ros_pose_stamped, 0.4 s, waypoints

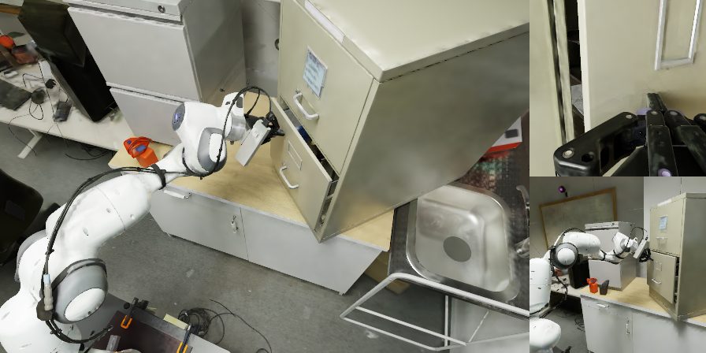R 784 -236 373, 61 -56 -56, -42 38 -83, 0. Camera 168 -448 1099, 51 22 -83, 39 -92 -1
pose: {position: {x: 0.7844, y: -0.2361, z: 0.3731}, orientation: {x: -0.359, y: 0.808, z: -0.428, w: 0.189}}
gripper: {position: 0.0001}

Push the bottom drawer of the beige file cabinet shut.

pose: {position: {x: 0.8134, y: -0.2586, z: 0.3771}, orientation: {x: -0.356, y: 0.803, z: -0.437, w: 0.193}}
gripper: {position: 0.0008}
